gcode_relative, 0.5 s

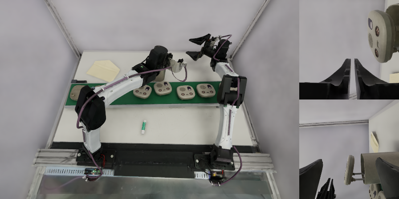R 637 -193 196, 61 79 -2, -4 0 -100, 88. L 486 2 282, 90 -28 -34, -33 10 -94, 8. Camera -124 11 844, 50 3 -87, 5 -100 -1

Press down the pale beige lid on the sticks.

T2 G91 G1 X12.5 Y6.9 Z-48.0 A2.3 B6.1 C-2.8 S0.0
